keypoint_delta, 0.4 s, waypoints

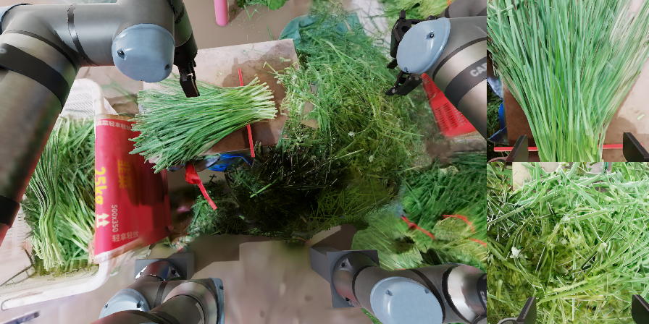R 441 557 371, 0 100 0, 20 0 98, 87. L -121 528 342, 6 100 1, -14 0 99, 87. Camera 738, 2 98 22, 100 -2 0

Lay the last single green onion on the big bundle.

done
